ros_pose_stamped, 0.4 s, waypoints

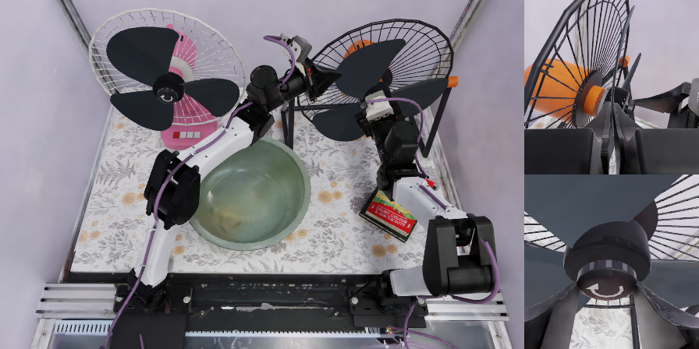R 452 -290 258, 100 8 0, 7 -85 52, 52. L 461 -156 373, 42 -87 25, -90 -39 16, 3. Camera -171 11 966, 51 1 -86, 1 -100 -1
right_pose: {position: {x: 0.4523, y: -0.2898, z: 0.2581}, orientation: {x: 0.672, y: 0.219, z: 0.688, w: 0.163}}
right_gripper: {position: 0.0524}
left_pose: {position: {x: 0.4607, y: -0.1560, z: 0.3732}, orientation: {x: 0.543, y: -0.279, z: 0.634, w: 0.474}}
left_gripper: {position: 0.0026}

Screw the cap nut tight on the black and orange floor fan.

right_pose: {position: {x: 0.4537, y: -0.2860, z: 0.2536}, orientation: {x: 0.698, y: -0.126, z: 0.680, w: -0.186}}
right_gripper: {position: 0.0116}
left_pose: {position: {x: 0.4588, y: -0.1598, z: 0.3606}, orientation: {x: 0.553, y: -0.287, z: 0.621, w: 0.475}}
left_gripper: {position: 0.0000}
